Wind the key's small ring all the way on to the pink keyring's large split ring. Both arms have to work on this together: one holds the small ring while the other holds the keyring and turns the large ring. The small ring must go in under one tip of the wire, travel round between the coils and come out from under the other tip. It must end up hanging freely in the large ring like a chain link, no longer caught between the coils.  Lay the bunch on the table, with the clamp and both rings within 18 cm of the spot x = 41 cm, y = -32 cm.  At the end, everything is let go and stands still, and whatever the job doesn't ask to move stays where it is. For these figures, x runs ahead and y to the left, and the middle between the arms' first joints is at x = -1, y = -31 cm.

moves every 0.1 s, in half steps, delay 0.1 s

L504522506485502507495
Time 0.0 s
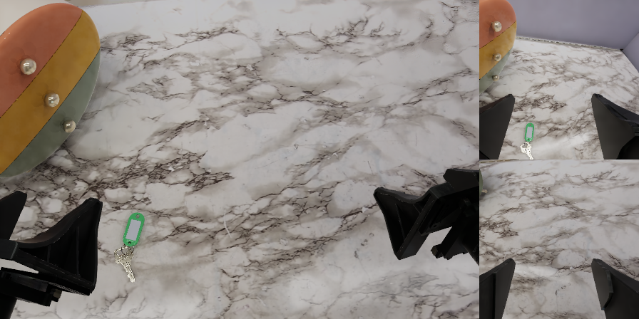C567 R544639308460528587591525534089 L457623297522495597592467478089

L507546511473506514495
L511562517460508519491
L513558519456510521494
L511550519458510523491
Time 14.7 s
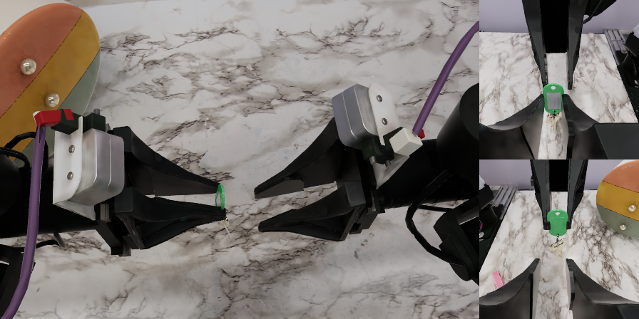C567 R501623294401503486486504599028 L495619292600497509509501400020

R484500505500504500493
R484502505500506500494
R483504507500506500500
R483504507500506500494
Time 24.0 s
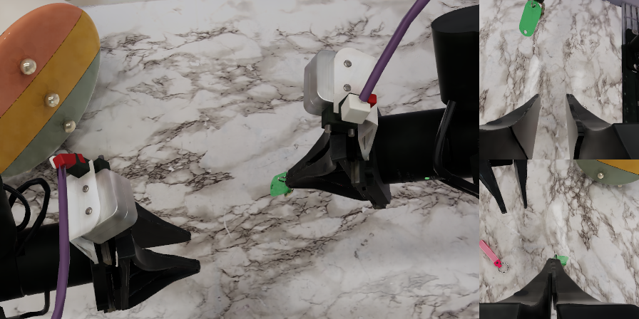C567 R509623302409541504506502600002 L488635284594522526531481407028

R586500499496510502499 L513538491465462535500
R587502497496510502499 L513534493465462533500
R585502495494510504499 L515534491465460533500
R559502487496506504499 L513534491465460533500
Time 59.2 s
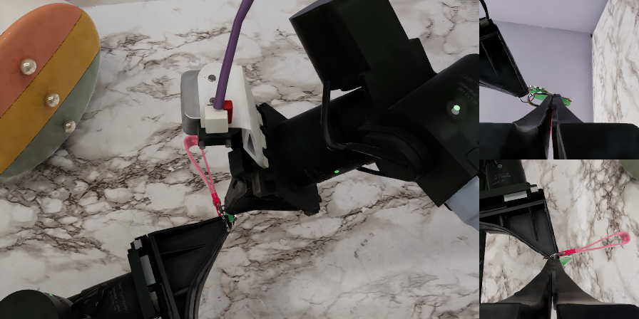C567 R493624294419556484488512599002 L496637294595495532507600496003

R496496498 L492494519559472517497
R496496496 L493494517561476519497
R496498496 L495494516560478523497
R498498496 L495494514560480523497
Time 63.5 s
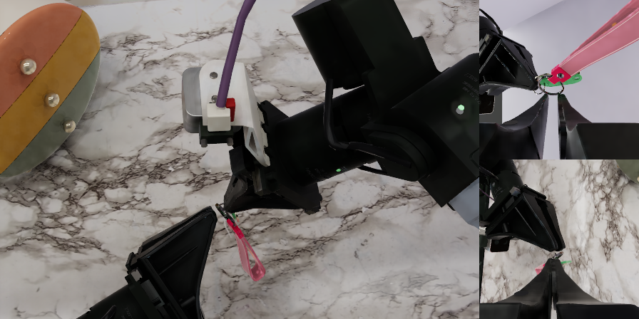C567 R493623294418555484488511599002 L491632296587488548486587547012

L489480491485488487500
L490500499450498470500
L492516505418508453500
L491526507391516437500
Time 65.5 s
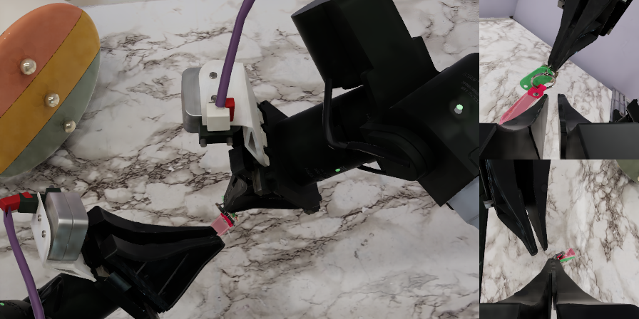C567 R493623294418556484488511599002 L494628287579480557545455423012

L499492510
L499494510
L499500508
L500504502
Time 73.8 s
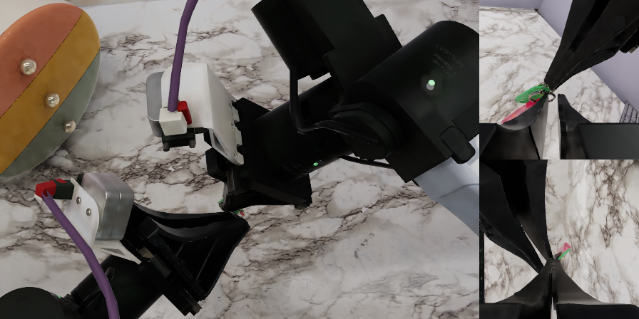C567 R492623295428568484489511599001 L500627292569494572561451438012

L496496504
L498496500
L500494498
L500494498
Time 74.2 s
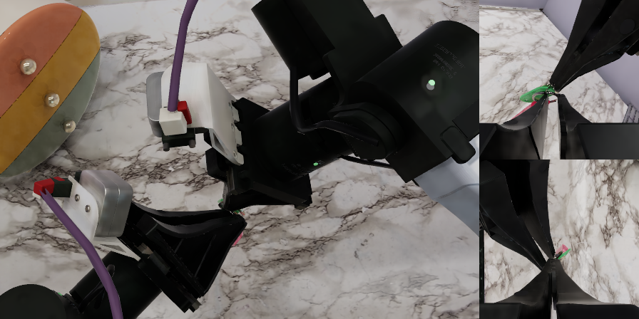C567 R492623295428568484489511599001 L499627293567496574563451440012

L502496498
L502496500
hold
hold
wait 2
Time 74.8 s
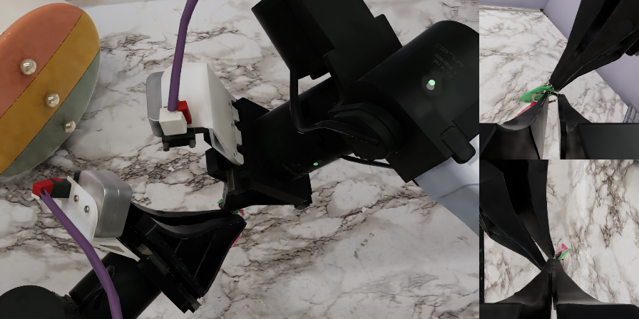C567 R492623295428568485489511599001 L499627292567496574564451440012

hold
hold
hold
hold
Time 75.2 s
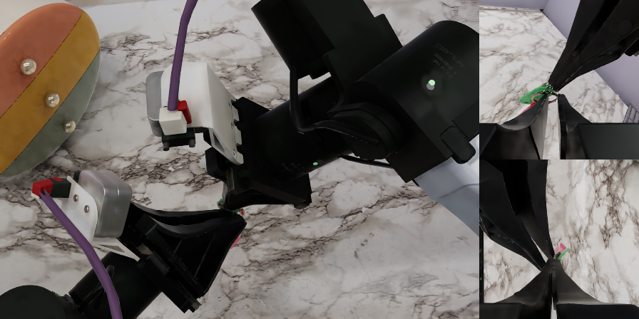C567 R492623295428568485489511599001 L499627293567496574564451440012

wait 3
L502500498
L504502496
L506502496
L506504498
L506504502
L504506506
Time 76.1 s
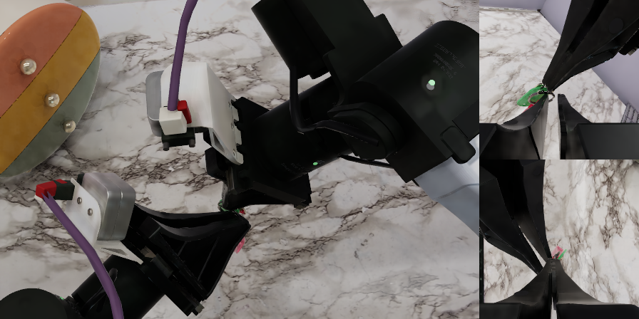C567 R492623295428568485489511599001 L500626292568495573563451439012

L502508506
L502512506
L500514504
L500514504
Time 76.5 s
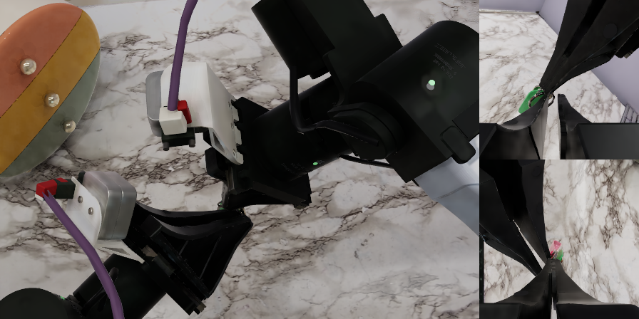C567 R492623295428568484489511599001 L500625292568494573562452438012

L500516504
L498514504
L498514504
L498512502
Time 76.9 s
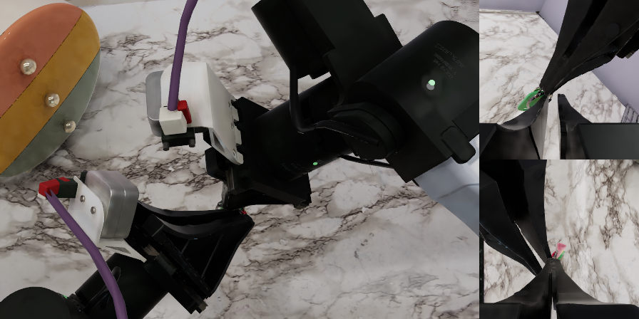C567 R492623295428568484489511599001 L501625292568494573562452438012

L498510502
L496510502
L496508502
L496508500
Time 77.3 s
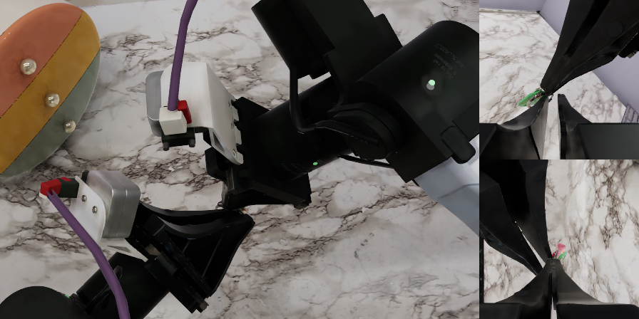C567 R492623295428568484489511599001 L501626292568494574562451439012

L498508500
L498506500
L498508500
L496506500
L498508500
L498506500
L498508498
L498506498
L498506498
hold
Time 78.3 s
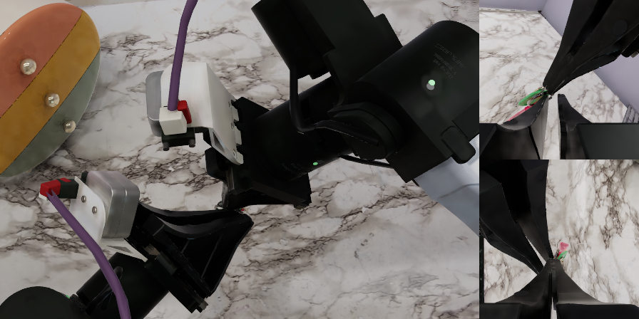C567 R492623295428568484489511599001 L500626293567495574563451440012

hold
L502500496
hold
hold
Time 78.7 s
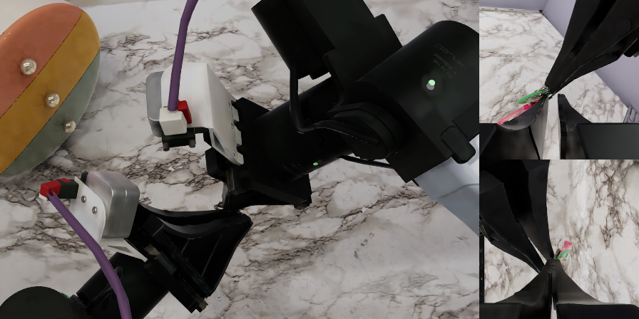C567 R492623295428568484489511599001 L500627293567495574563451440012

hold
hold
hold
hold
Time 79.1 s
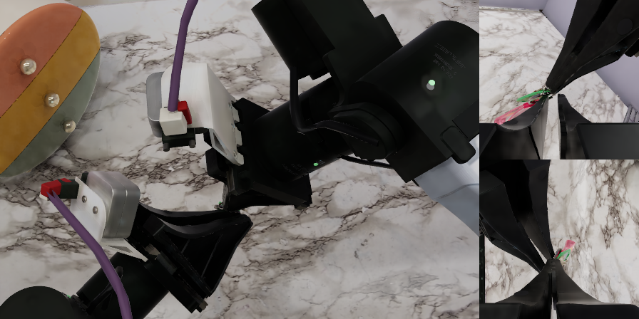C567 R492623294428568484489511599001 L500627293567495574564451440012

L498498496
L495498494
L491498491
L489498489
L489494489
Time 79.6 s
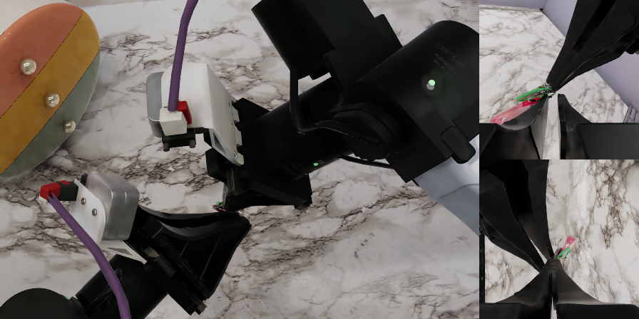C567 R492623294428568484489511599001 L500627292567496574564451440012

L489494489
L491496493
L492496495
L494496500
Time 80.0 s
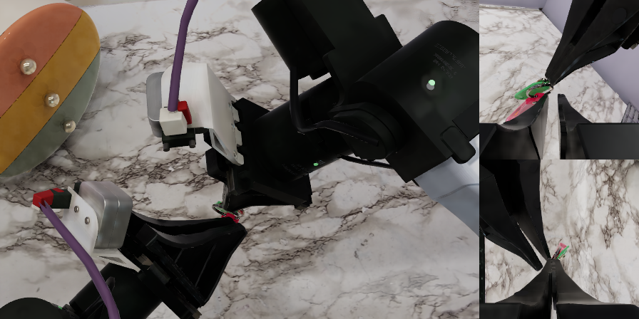C567 R492623294428568484489511599001 L499627290567496574563451440012

L496496500
L496496500
L496496500
L496496500
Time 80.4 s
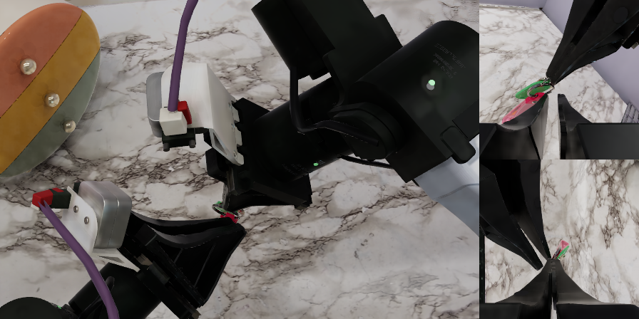C567 R492623294428568484489511599001 L499627291567496574563451440012

L498496498
L498496498
hold
hold
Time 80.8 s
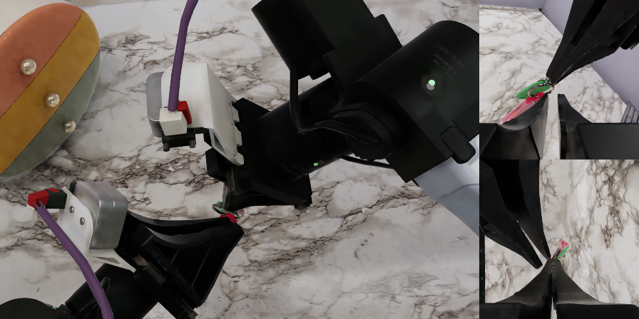C567 R492623294428568484489511599001 L498627290567495574563451440012

hold
hold
L500502500505492508500
L502502500513484515500
L502502498518478522500
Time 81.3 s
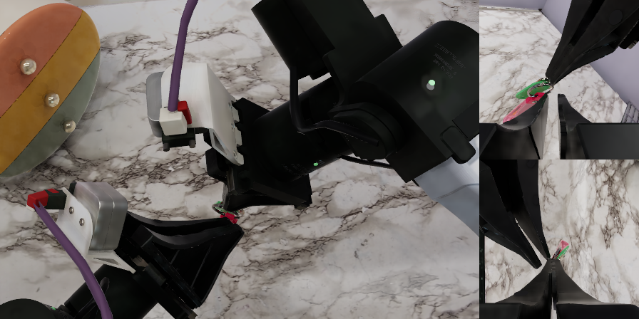C567 R492623295428568484489511599001 L498627290567495574564453440012

L502500498520472526500
L496500506522468526500
L491500509522464528500
L489500515520468524500
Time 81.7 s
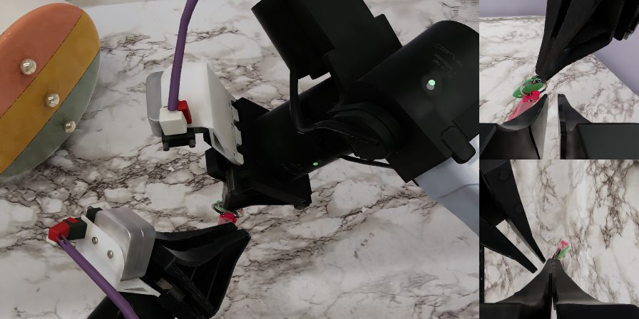C567 R492623295428568484489511599001 L500627289561495579574466441012

L491498517516470519500
L491498517511478513500
L497496514507484507500
L501494510506490502500
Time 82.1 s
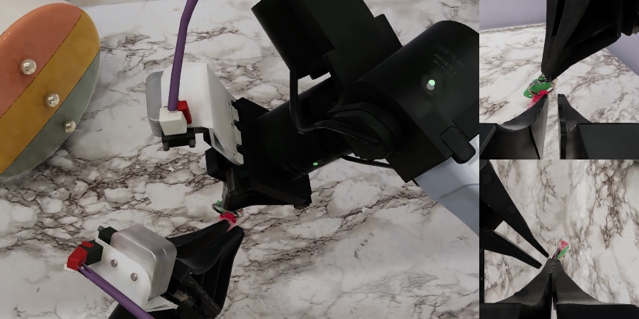C567 R492623295428568484489511599001 L499628290552495585583478448012

L503492508504494500500
L507492507
L508492505
L508492505
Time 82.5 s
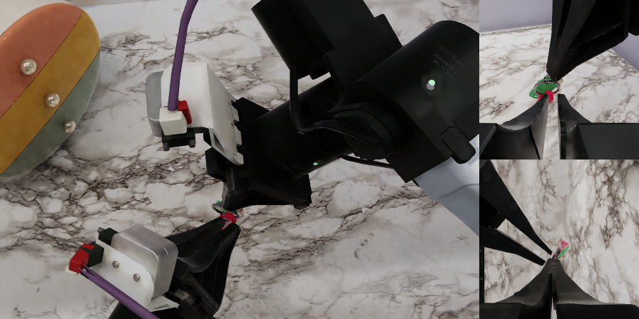C567 R492623295428568484489511599001 L498629291550495586584480450012

L508488503
L504484502
L504484502
L502486502
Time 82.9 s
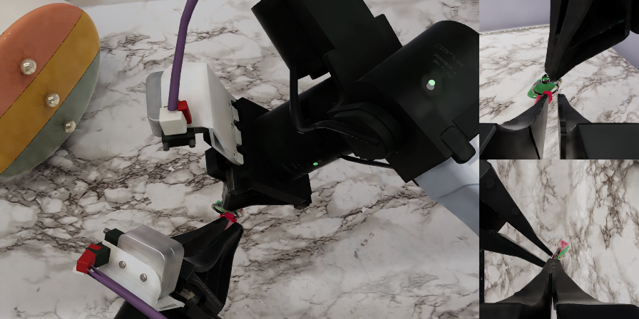C567 R492623295428568484489511599001 L499629292549495587585480451012

L502492500
hold
hold
hold
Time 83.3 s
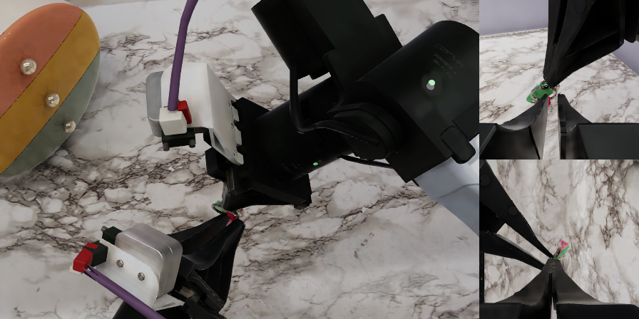C567 R492623295428568484489511599001 L499627292549493587584480451012

L502500498
L504500498
L504498502
L504500504
L503502508
L503506508
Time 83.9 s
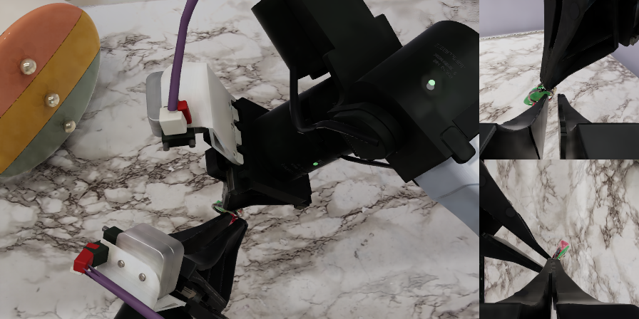C567 R492623295428568484489511599001 L500626292550493586584479450012

L503508510
L503506510
L501506508
L502504504
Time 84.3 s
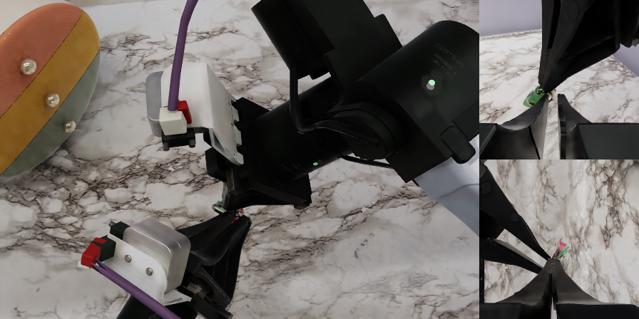C567 R492623295428568484489511599001 L500627293550493587584480450012

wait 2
L498502504
hold
L500500504
L500500506
L498498506
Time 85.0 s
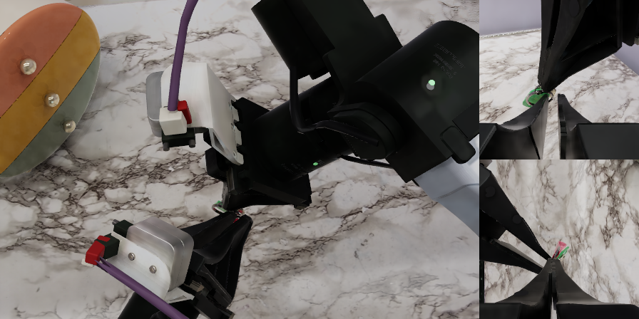C567 R492623295428568484489511599001 L501627293550494587584480450012

L498500506
L498498504
hold
hold
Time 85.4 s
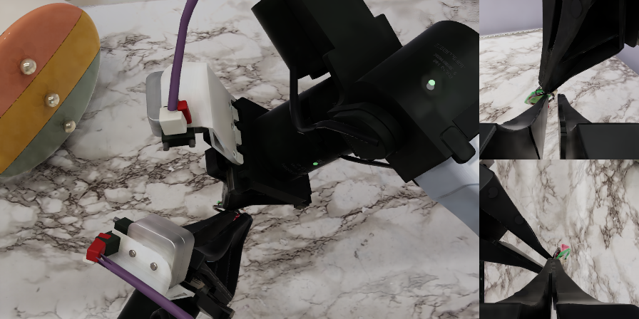C567 R492623295428568484489511599001 L501628293549494587585480450012

hold
hold
hold
hold
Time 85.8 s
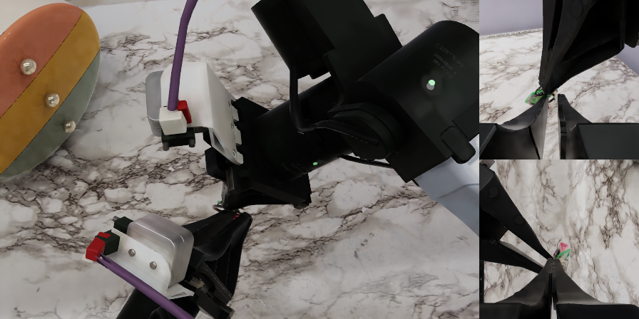C567 R492623295428568484489511599001 L501628294550494587584480450012

hold
hold
hold
hold
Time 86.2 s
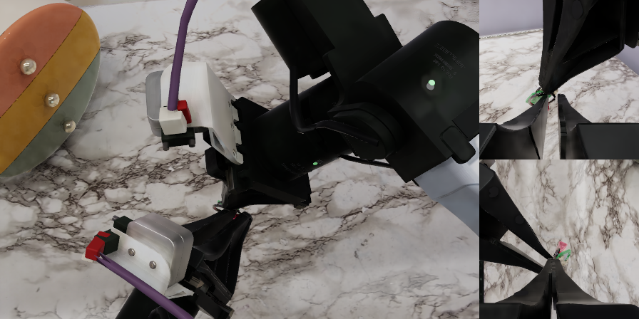C567 R492623295428568484489511599001 L501627294550494587584480450012

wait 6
L498498498500492500500
L498496498500486500500
L498498498500476500500
L498500500500466500500
L496502502500472500500
L492502501500480500500
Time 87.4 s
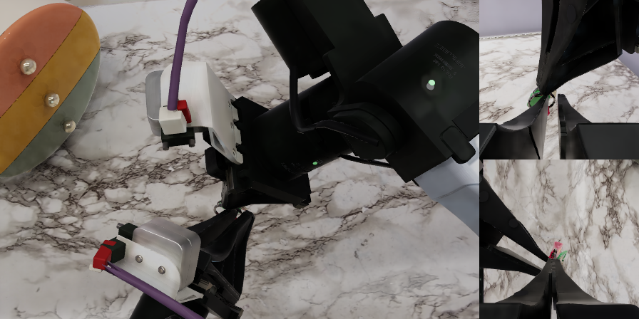C567 R492623295428568485489511599001 L501627294542494590588479458012

L488500503502488502500
L492500499502492502500
L494500500502494502500
L496502498
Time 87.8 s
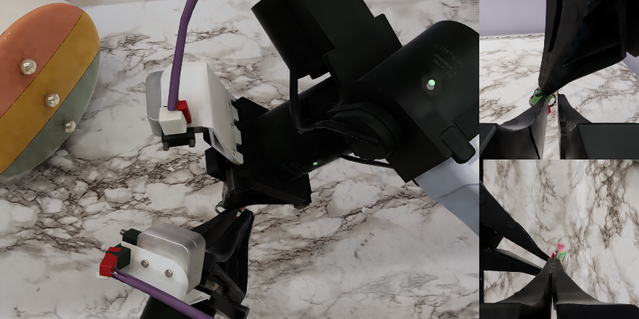C567 R492623295428568485489511599001 L501627294537493593590479462012

L496502500
L496502500
L498504500
L498504500
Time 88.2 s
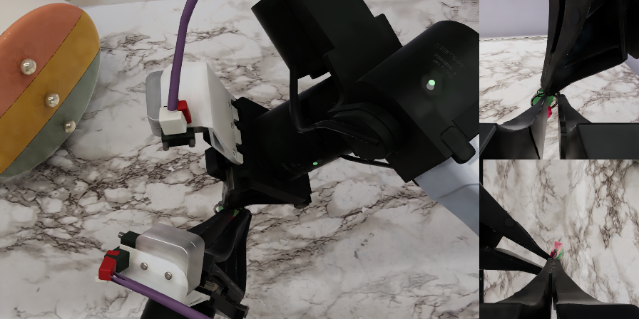C567 R492623295428568485489511599001 L500626294535493593591480464012

L500504500
L500504498
L500504498
L500504500
L500504500
L500504500
L502504498
L500504498
L500504498
hold
L500504498
L500504498
L500504500
L500504500
hold
L504506498
L506506498
L506506500
L504506500
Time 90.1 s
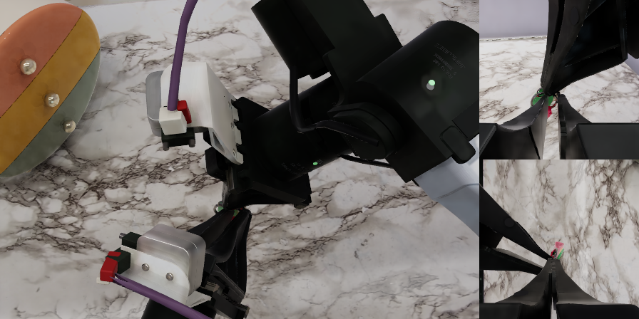C567 R492623295428568485489511599001 L501627294535493593591480464012

L502504500
L500504500
L500504500
L500504500
L500504500
L500504500
L500504500
L500504500
L500504500
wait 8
L500502500498500500488
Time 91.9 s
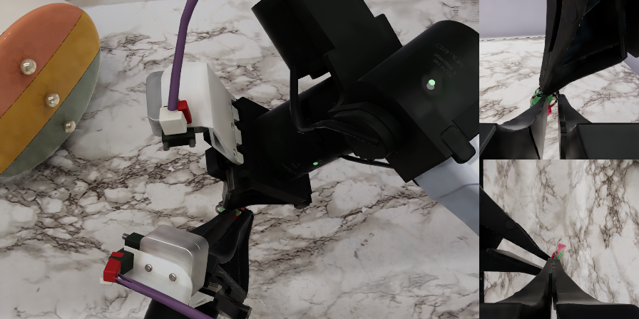C567 R492623295428568485489511599001 L501627294535493593591480464012

L500502500498500500488
L500502500498500500493
hold
hold
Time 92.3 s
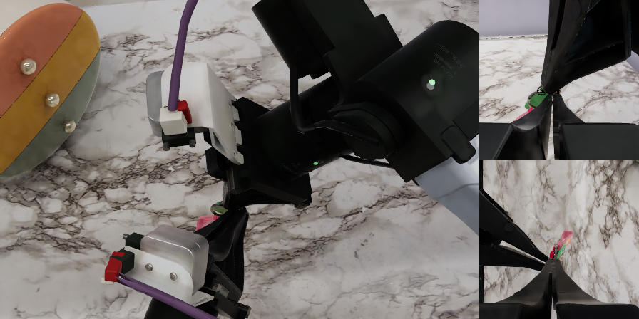C567 R492623295428568485489511599001 L501628295535493594592481465004

hold
hold
hold
hold
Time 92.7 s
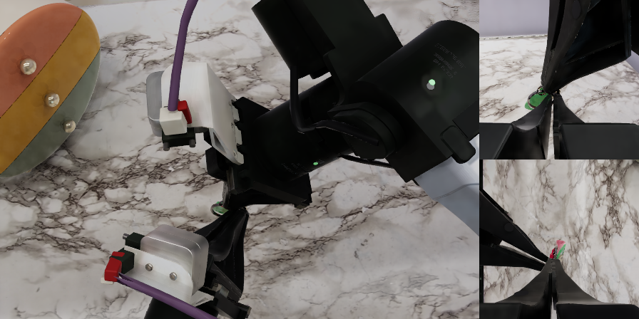C567 R492623295428568485489511599001 L501628294535493594592481465004

hold
hold
hold
hold
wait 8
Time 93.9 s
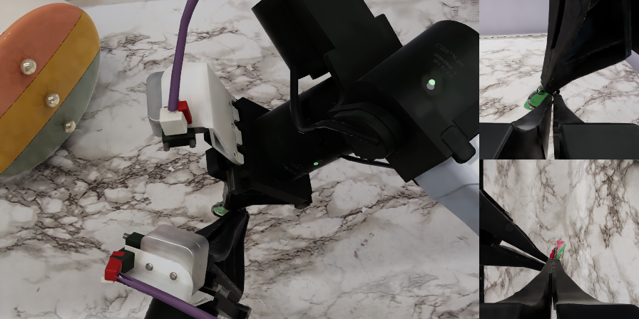C567 R492623295428568485489511599001 L501628294535494594591480465004

hold
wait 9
L498500498506514502496
L496500496512528505496
L497502492517540509496
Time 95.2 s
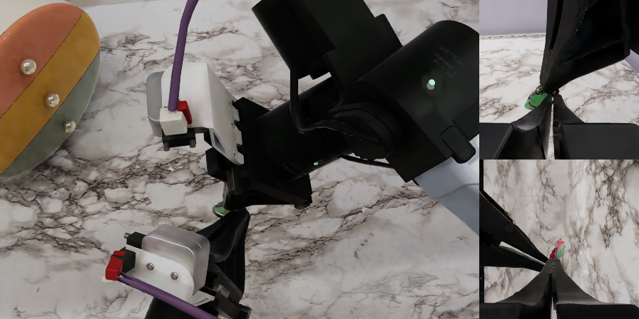C567 R492623295428568484489511599001 L501628294537494593591481462004

L495504490521548512496
L497504486525550514496
L499506484529550516496
R502502496 L501508482533550519496
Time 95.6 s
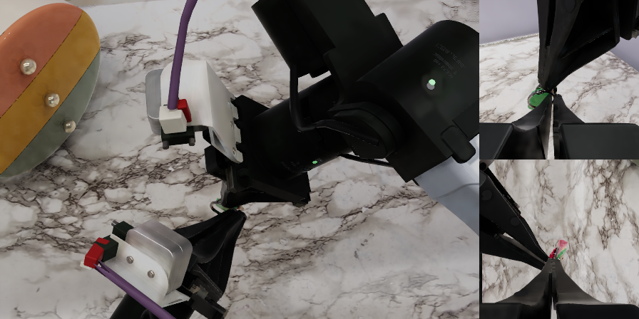C567 R492623295428567485489510599001 L500628293556490583581486444004

R502502496 L501508482535550519496
R502502496 L501508482536548521496
R502502496 L504508480538548521496
R502502498 L504510480540546523496
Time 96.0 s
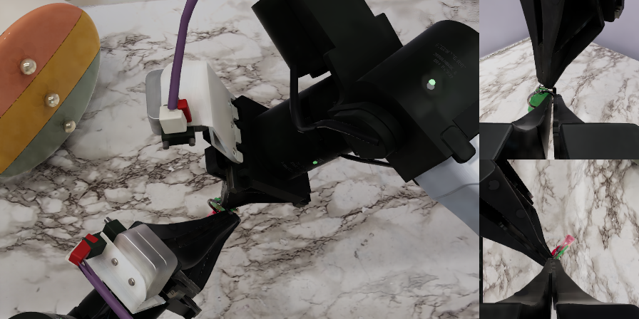C567 R492623295428567485489510599001 L498628292573486567568499427004

L504510478544544524496
L502512478546540526496
L502510480548538526496
R498498504 L501510482550534526496
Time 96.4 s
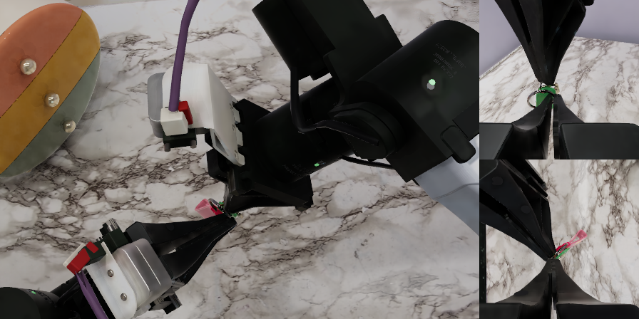C567 R493623294428568483489513599001 L497630291585485550552518417004

R497500508 L501506484554532524496
R499500510 L503506488556528525496
R499498510 L503504490556524525496
R499498512 L503504492558518525496
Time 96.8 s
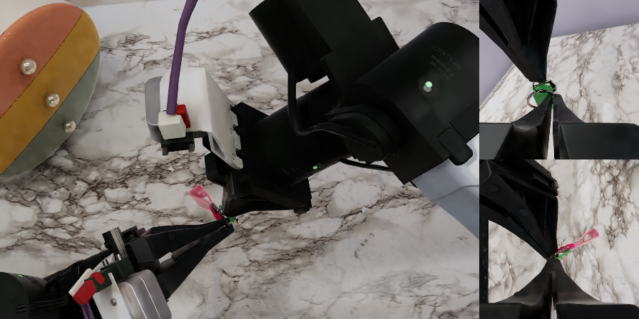C567 R492623293429568482488513598001 L497632290593487535537540416004

R501498512 L500502496560512525496
R501498510 L500506500560508525496
R501500508 L498508504558504525496
R504500506 L495510508558502525496
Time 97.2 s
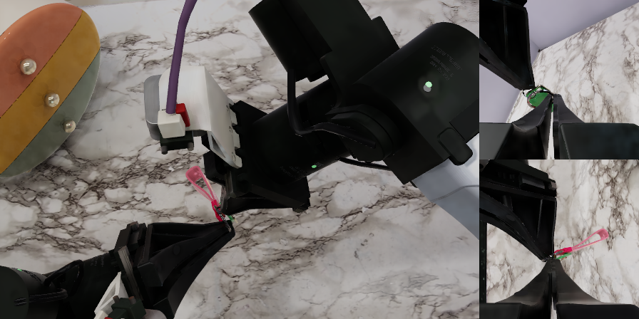C567 R492623294428567483488512599001 L497633290596490525526564427004

R504500506 L495512508556500525496
R504502504 L495510510558498525496
R504502502 L497512510556496527496
L497510508556496527496
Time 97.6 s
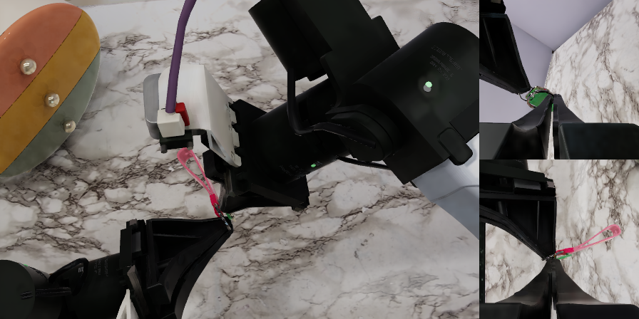C567 R492623294428567484488511599001 L496634291597495523517582445004

L498510506556496527496
L498506506556494525496
L498506504556492525496
L498506504556490525496
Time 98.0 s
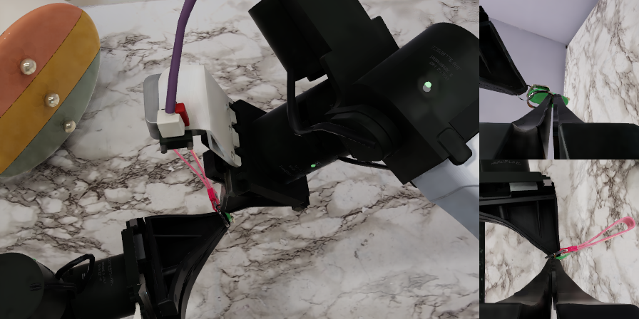C567 R492623294428568484488511599001 L495635294597500524507594467004

L498506502556490525496
L496506502556488527496
R498498496 L496506500556488527496
R498496496 L496508498556486527496
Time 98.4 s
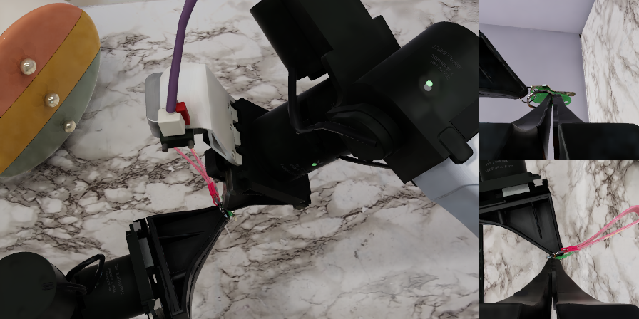C567 R492623295429568485489511599001 L495635296596505528497600491004

R498496496 L494512498554486528496
R498496496 L494514498540488521496
R498496496 L494512496527492514496
R498496496 L495512494515496509496
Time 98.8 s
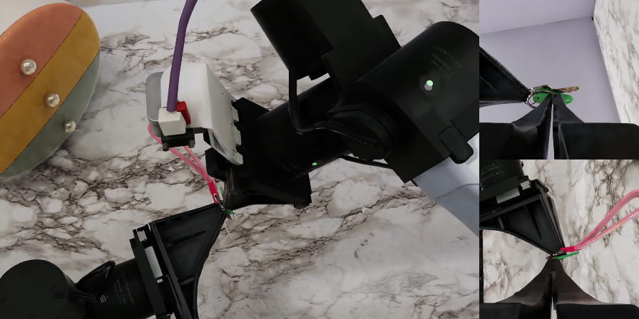C567 R493623295429568485490511599001 L495634298593509535486598512004

R498496496 L495512492508498505496
R498496496 L497512490504500504496
R498498496 L497512490
R498498498 L497510490
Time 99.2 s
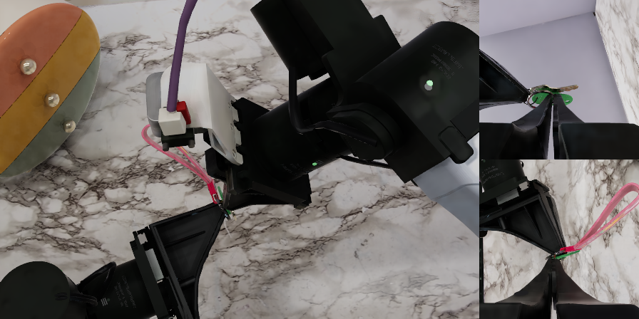C567 R492623295428568485489511599001 L494635298593510536484597516004

L499504492
L498502496
hold
hold
